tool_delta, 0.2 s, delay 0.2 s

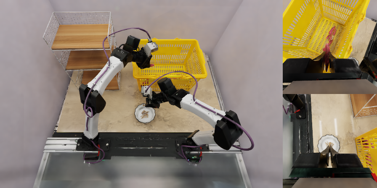R 39 808 369, -80 60 4, 7 3 100, 5. L 50 697 589, 74 58 35, 43 -1 -90, 12. Camera 957, 1 88 48, 100 -1 0

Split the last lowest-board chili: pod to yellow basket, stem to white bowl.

R463497528482491509499 L483474568519489486498
